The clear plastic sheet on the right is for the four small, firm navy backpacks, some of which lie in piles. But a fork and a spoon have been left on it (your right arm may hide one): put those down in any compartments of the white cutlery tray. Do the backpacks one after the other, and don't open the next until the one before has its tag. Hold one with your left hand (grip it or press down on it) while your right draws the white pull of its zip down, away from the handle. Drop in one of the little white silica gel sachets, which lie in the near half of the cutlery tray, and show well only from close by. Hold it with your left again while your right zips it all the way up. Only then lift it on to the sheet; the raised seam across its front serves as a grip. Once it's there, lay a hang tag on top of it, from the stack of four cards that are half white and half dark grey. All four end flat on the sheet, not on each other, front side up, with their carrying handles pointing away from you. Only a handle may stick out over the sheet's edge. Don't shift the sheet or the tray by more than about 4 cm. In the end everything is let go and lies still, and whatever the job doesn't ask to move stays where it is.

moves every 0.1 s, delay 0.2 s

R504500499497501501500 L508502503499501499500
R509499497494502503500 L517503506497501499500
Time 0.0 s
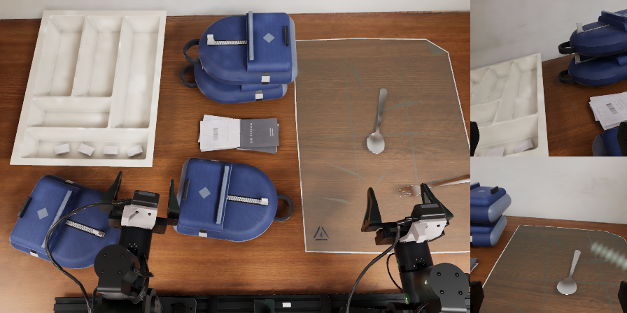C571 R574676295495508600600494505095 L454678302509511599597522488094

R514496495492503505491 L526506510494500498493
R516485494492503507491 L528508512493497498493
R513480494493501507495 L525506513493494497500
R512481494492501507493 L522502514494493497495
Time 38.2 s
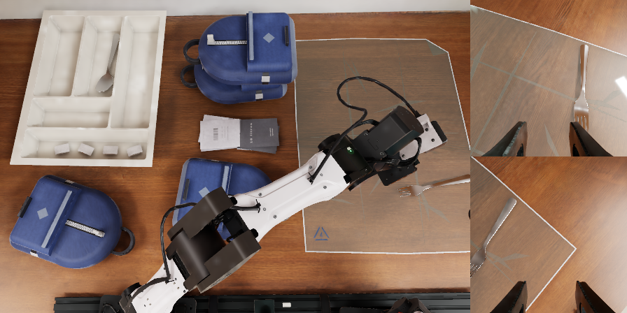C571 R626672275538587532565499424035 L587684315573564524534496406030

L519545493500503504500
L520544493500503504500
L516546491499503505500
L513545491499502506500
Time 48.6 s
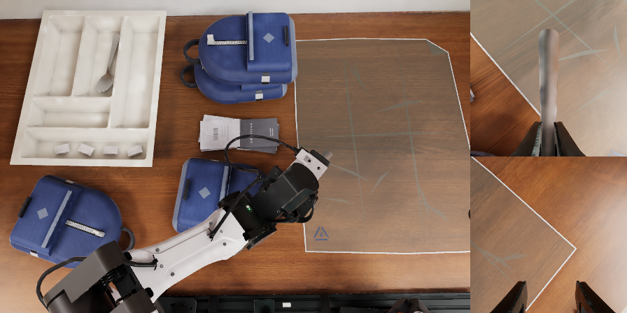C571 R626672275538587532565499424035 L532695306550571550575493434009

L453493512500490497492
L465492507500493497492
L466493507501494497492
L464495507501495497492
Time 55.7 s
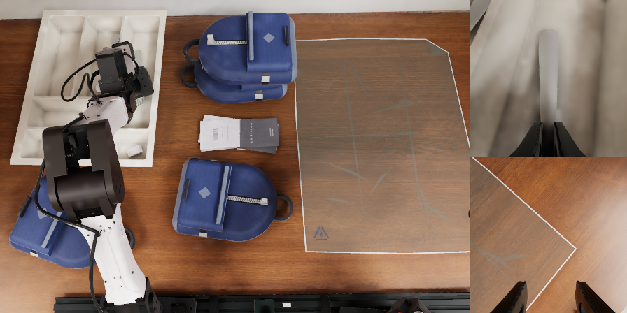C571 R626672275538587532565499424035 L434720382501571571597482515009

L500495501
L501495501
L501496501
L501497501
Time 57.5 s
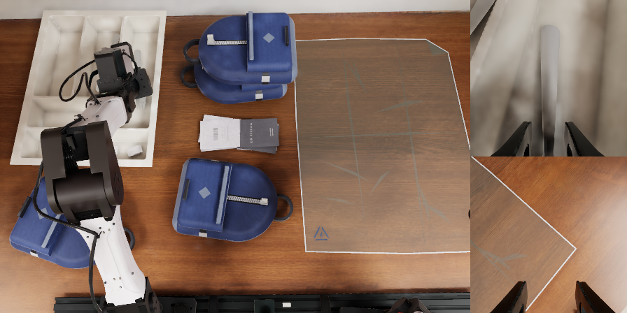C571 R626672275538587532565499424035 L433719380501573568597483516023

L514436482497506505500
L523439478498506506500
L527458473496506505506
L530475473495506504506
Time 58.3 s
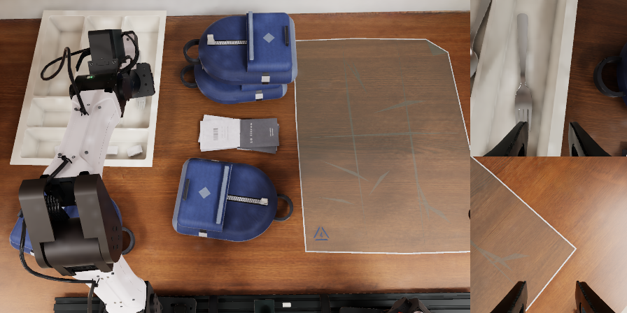C571 R626672275538587532565499424035 L444691363503582557599490508029

L527504464491503503500
L520503476494502503500
L519505476494501502500
L521510470492501502500
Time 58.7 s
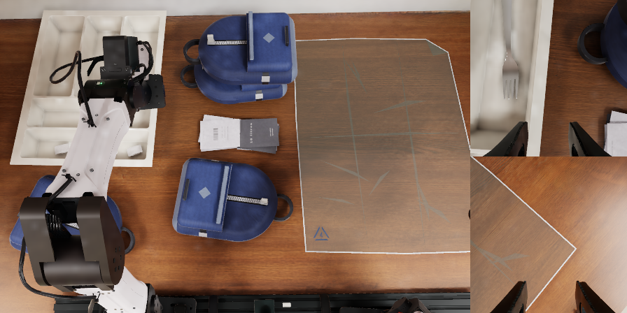C571 R626672275538587532565499424035 L451689353504586551600493504029

L527512463491502502500
L520509475494501502500
L518508475494501502506
L520511470492501502506
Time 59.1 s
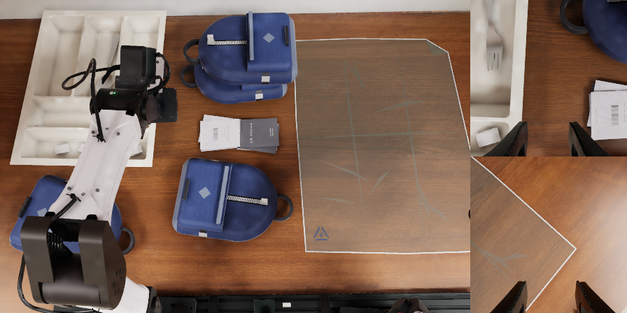C571 R626672275538587532565499424035 L458688344504589546600495500029

L526512463491502502500
L519510474494500501500
L518509474494500502500
L519511469492500502500
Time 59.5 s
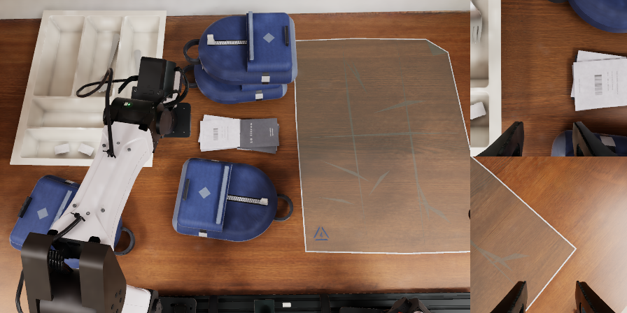C571 R626672275538587532565499424035 L465688335505591540600496496034

L525512463491501502500
L518510474493500502500
L517510474493500502500
L519511470492500502500
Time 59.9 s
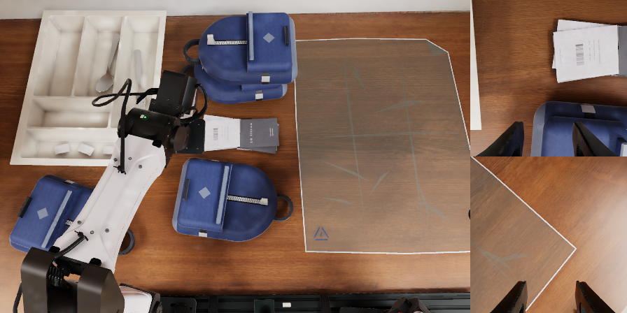C571 R626672275538587532565499424035 L472688326505594534600497492034

L524510464492501502500
L517509474494500502500
L515509476494499502505
L514510476493499503505
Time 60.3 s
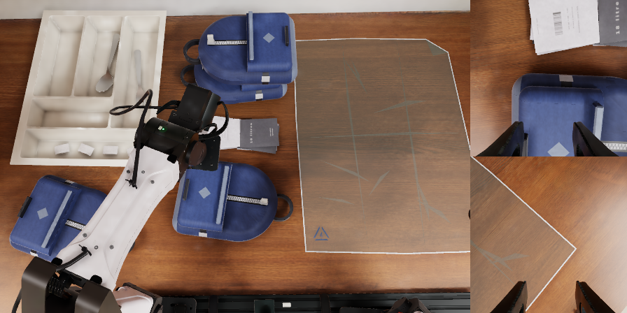C571 R626672275538587532565499424035 L479688316506596528599497488034

L516510474493500503500
L513510478495499502500
L510509481496499502500
L506509485496498503500
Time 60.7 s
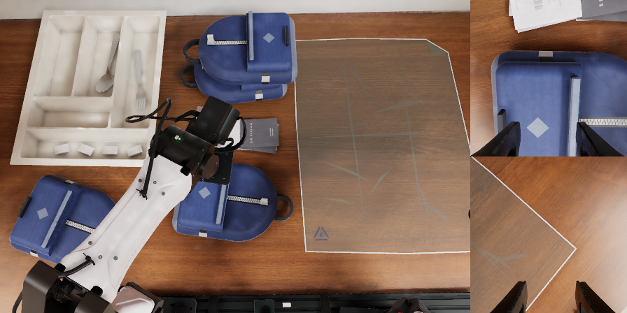C571 R626672275538587532565499424035 L485689309506597523599497486039

L505510487496499503500
L504510489496499503500
L504510489496499503500
L504510488496499503500
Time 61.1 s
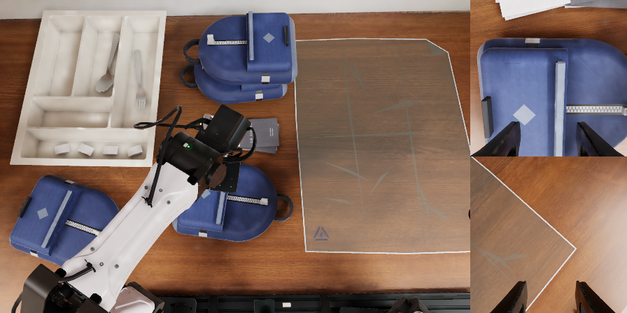C571 R626672275538587532565499424035 L487689305507597522599497485039

L504509489496499503500
L504509489496499503500
L502509492497499502500
L501509494497499502500
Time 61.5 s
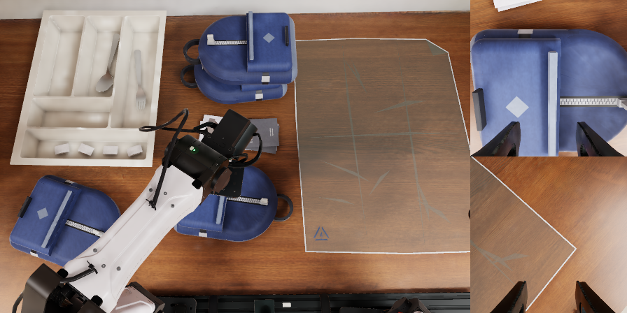C571 R626672275538587532565499424035 L489689303506598520599497485039

L500509495497499502500
L500509495497499502500
L500509495497499502500
L500509495498499502500
L500508496498499502500
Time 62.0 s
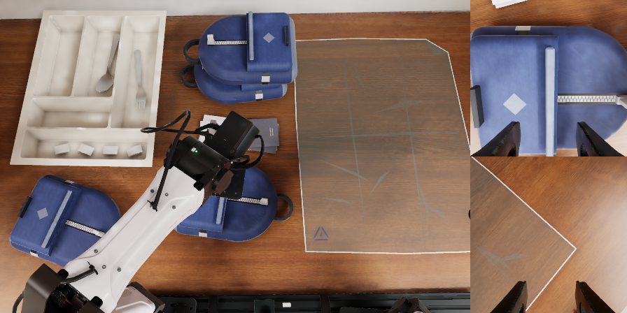C571 R626672275538587532565499424035 L489689302506598519599497485039

L500506497
L500504500
L499504500
L499504500
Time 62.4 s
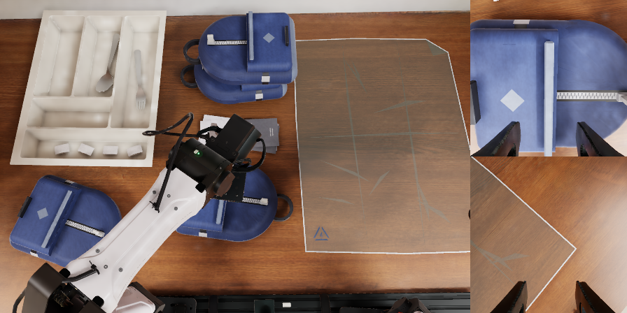C571 R626672275538587532565499424035 L490690301506598518599497486039

L499503501
L500502501
hold
hold
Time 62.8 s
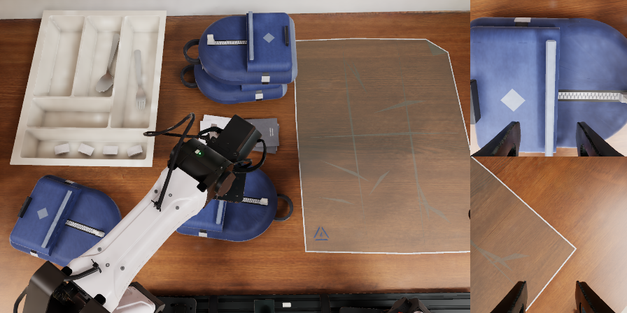C571 R626672275538587532565499424035 L489691301504598517599498486039

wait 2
L501506500
L501512500
L500520498
L500521498
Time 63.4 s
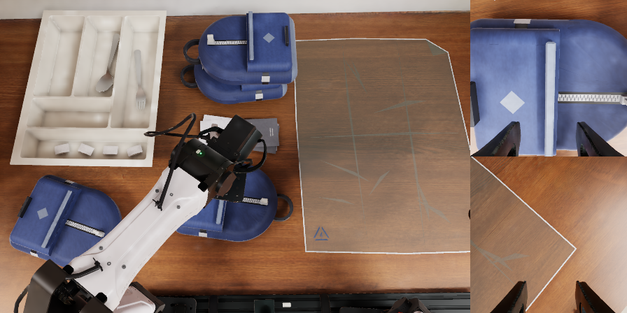C571 R626672275538587532565499424035 L490692301505598518599498486039

L500519497
L500516498
L500513498
L500509499
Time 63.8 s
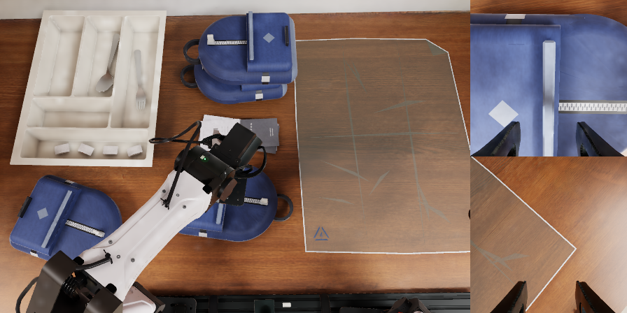C571 R626672275538587532565499424035 L490699301504598518599498486039

L500508499
L500508500
L500509499
L499509499
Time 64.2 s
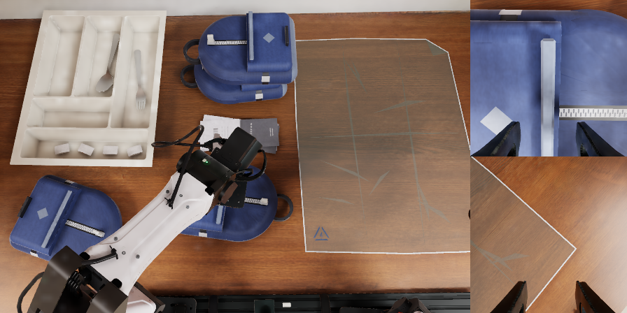C571 R626672275538587532565499424035 L490702300504598518599498486039

L500506499
L500503500
hold
hold
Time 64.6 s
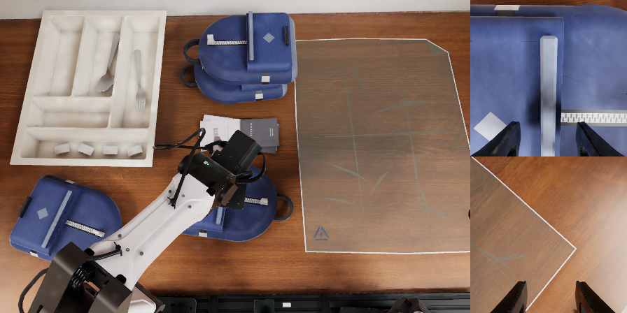C571 R626672275538587532565499424035 L490704300504598517599498486039

hold
L500500500500500500461
L500500500500500500461
L500500500500500500487
L500500500500500500493
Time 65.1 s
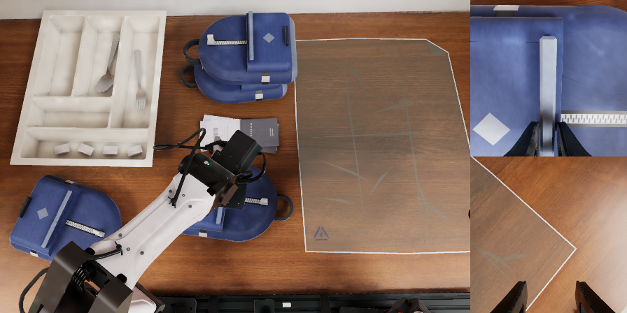C571 R626672275538587532565499424035 L490704300504598517599498486011

L500500500500500500493
L500500500500500500493
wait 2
L500497500500496500493
L500494500500493500493
L500486500500486500493
L500478502500479500493
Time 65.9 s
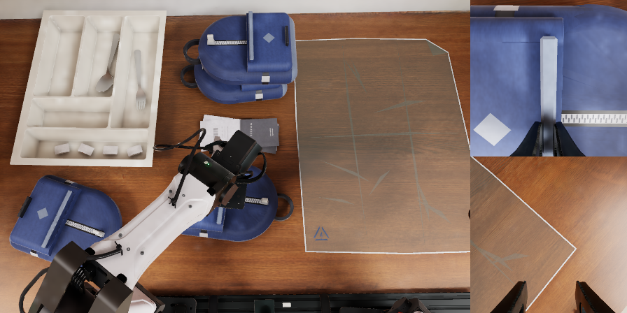C571 R626672275538587532565499424035 L490704300504598517599498487009

L501471505502474499493
L505466510505472498493
L507464509506471497493
L507466506506470497493
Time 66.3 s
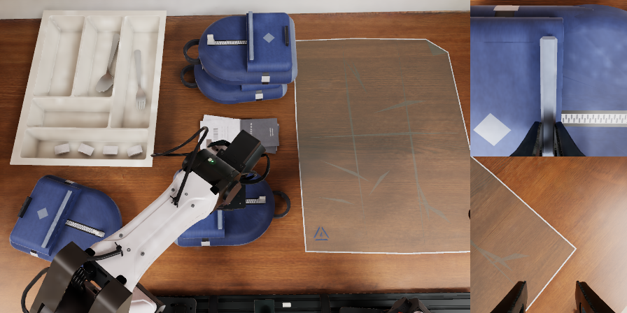C571 R626672275538587532565499424035 L488701297498599513600502505009

L507468501505469497493
L508469498505469497493
L509472496505469497493
L510474494506469497493
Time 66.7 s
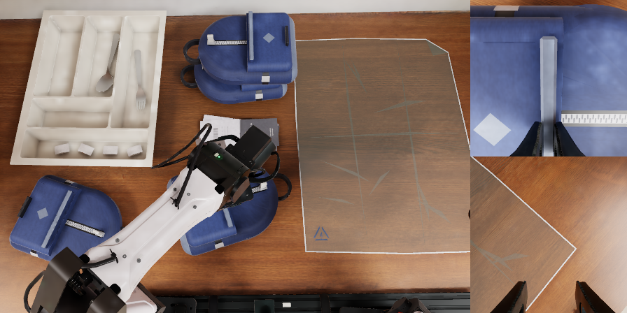C571 R626672275538587532565499424035 L489693295493599513594502533009

L510490493505471498493
L509503493505473498493
L505515497504481498493
L501521499503488499493
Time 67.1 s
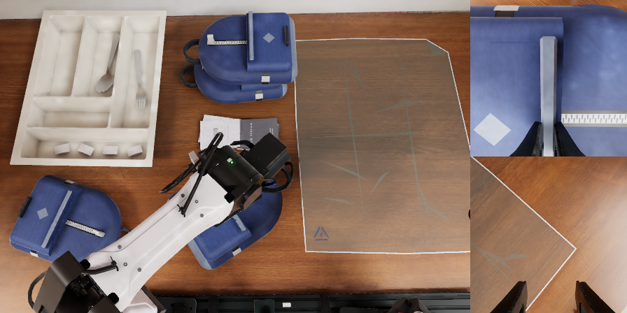C571 R626672275538587532565499424035 L492690291490599513582501557009

L497521499501494501493
L497517500501497501493
L498513500
L498509501
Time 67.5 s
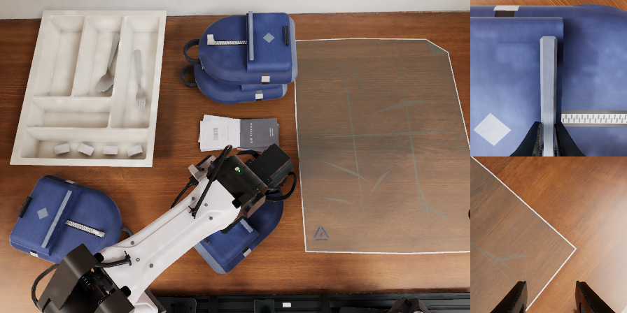C571 R626672275538587532565499424035 L493697290490599513574499567009

L498504501
L499503501
L499504502
L499506501
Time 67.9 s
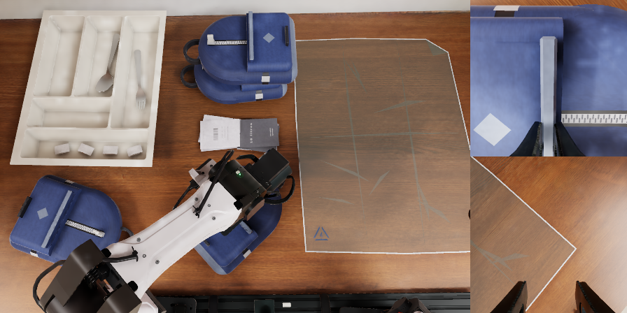C571 R626672275538587532565499424035 L493701290490599513574499567009

L498507501
L498506501
L498502501
L498499501
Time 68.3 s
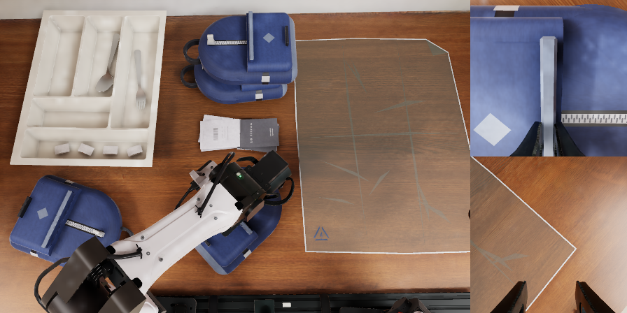C571 R626672275538587532565499424035 L493704290490599513574498568009

L498499501
L498499501
L498499501
L499499501
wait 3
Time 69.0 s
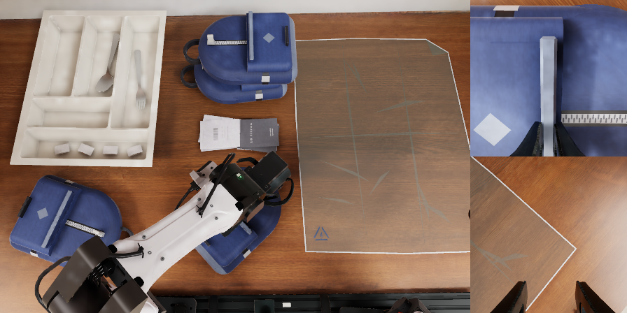C571 R626672275538587532565499424035 L493704290489598514574498568009

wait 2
R491501502499500501500 L499499501500500500529
R483503504498500503500 L499499501500500500529
R471506507496500504500 L500494500501500501519
R464507508495502505500 L501489499501500501500
R463507508495503505500 L502484501502500501500
R464507507496505504500 L501476499506500501500
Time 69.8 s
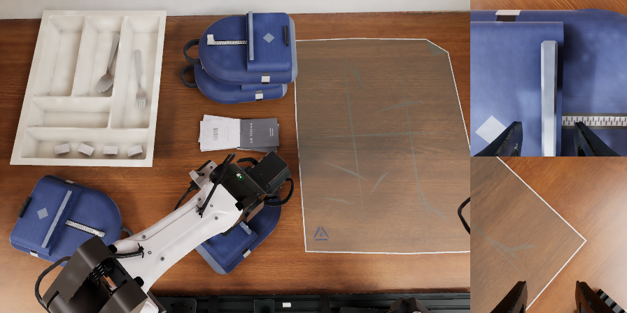C571 R619674278533589531568499427035 L492704290487598514574500567036

R464506507496506504500 L498470497509499502500
R463507507495507504500 L494466494511499503500
R478505504497508502500 L499473500510498500500
R479504506497508502500 L493482495510498500500
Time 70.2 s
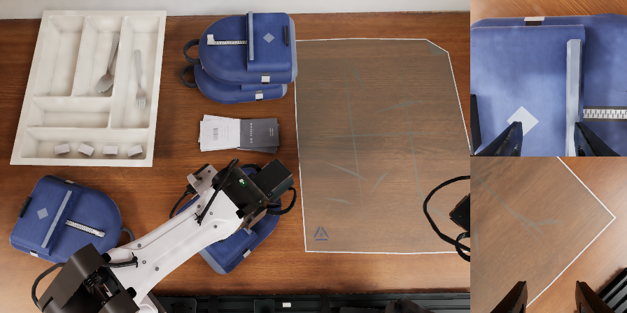C571 R605677281527593526571499429035 L489699287481597517575504566036

R474503507497506503500 L484488487509498502500
R465505510496505504500 L474491478509498504500
R478500509499505502500 L480495484506498503500
R477500509499506502500 L485502489505498502500
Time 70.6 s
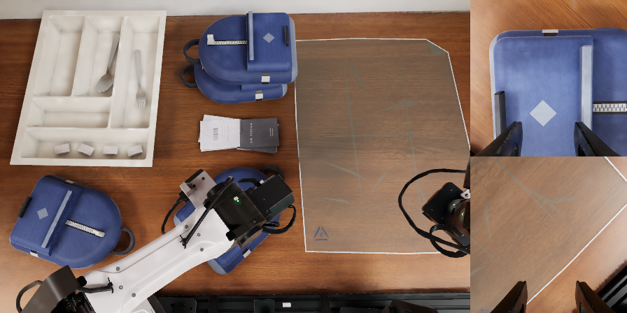C571 R594680283522596519570498428035 L485694283478594526575500566036

R472500510498505503500 L486508489504498503500
R463503513496504504500 L483511486504498503500
R461504513496505505500 L490513491504498501500
R459504513496505505500 L495516496503498499500
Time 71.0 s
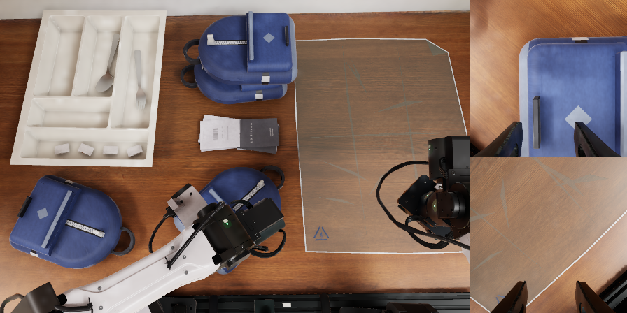C571 R584682285519597515569498428035 L479695278473591530575501566036

R458504512496505506500 L499519499
R457504512496505507500 L499517498
R456505511496504507500 L499515498
R455505511496504507500 L499515498
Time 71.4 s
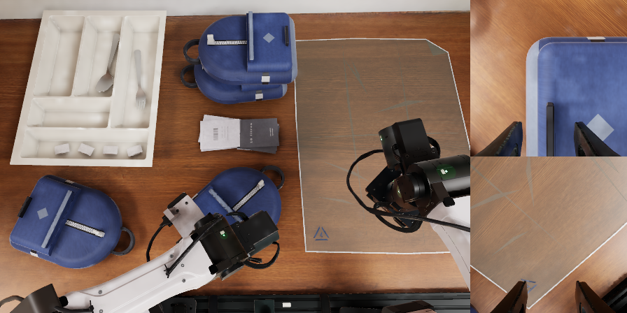C571 R571684290514598510569497428035 L477700277472590533574498567036

R455505511495503507500 L499511498
R455505511495503508500 L499507498
R454506511495503508500 L500504498
R454506510494503508500 L500504498
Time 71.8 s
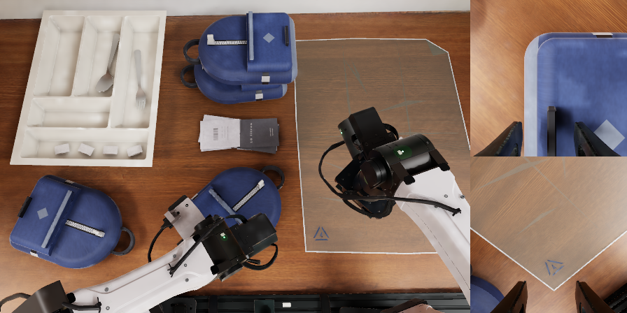C571 R557687294508600504569497428035 L477704277473590533574498567036

R453506510494502508500 L500504498
R453506510494502508500 L500504498
R452506510495502507500 L500503498
R452506510494502507500 L500501499
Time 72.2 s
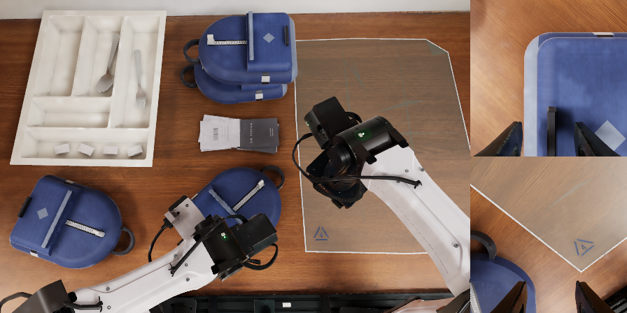C571 R543690297501600498569498427035 L477704277472590533574498567036

R452506510494502508500
R456506509494501507500
R461506506495501506500
R466505505495501506500
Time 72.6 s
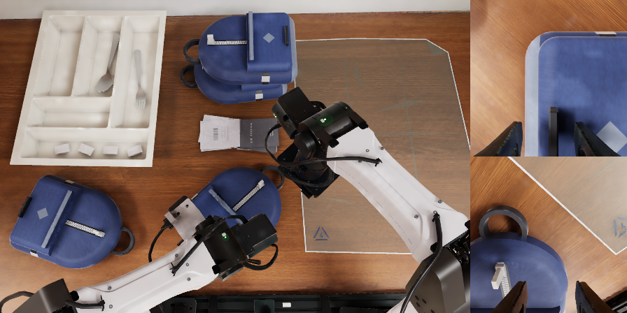C571 R529692302495600493568499427035 L476704277472590533574499567036

R471504503496501505500
R476503503496501504500
R481502501497500503500
R483502500497500502500 L500501499499500500464
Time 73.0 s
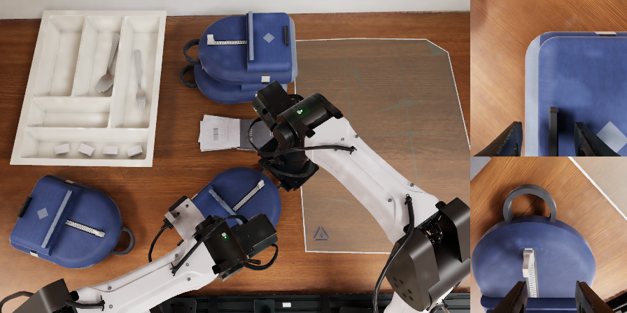C571 R520694304490599490568500427035 L476704277472590533574499567036

R485503499497500501500 L500501499499500500464
R485503499497500501500 L500500499499500500488
R486503499497500501500
R487503500497500501500
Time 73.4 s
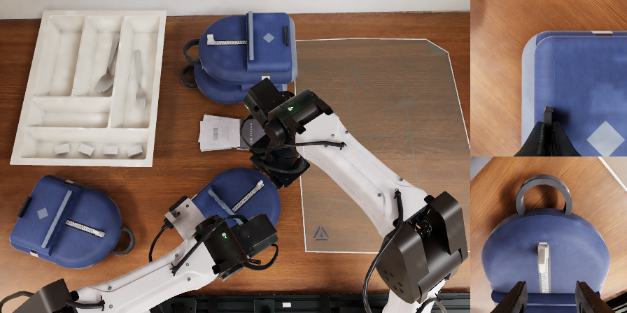C571 R516694305487599489568501427035 L477704277472590533574498567006

R487503499497500501500
R490503498
R493503497
R494502497
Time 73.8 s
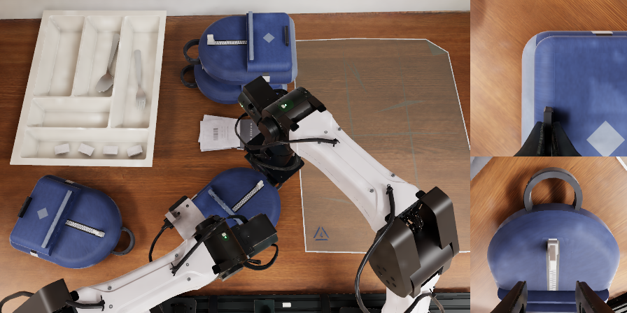C571 R513695306486598488568500426035 L477704277472590533574498567006

R495502497
R495502497
R495502497
R496502498
R497501499
